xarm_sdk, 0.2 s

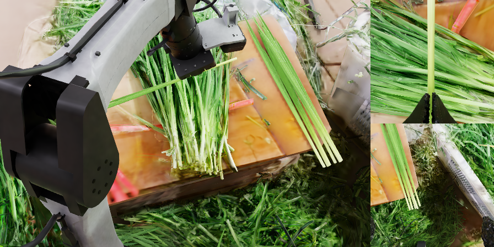R 270 -248 309, 46 2 -89, 3 -100 0, 94. L 372 72 138, 12 -13 -99, -92 -38 -6, 5. Camera -7 16 688, 43 12 -89, 5 -99 -10
right.set_servo_cartesian([269.7, -248.1, 309.0, -179.7, -27.4, 1.6])
right.set_gripper_position(850)
left.set_servo_cartesian([372.4, 72.4, 137.6, -176.5, -9.2, -68.4])
left.set_gripper_position(45)

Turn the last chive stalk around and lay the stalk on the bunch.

right.set_servo_cartesian([269.6, -248.1, 309.2, -179.7, -27.4, 1.6])
left.set_servo_cartesian([356.9, 40.8, 134.5, -177.2, -8.4, -82.8])
left.set_gripper_position(30)
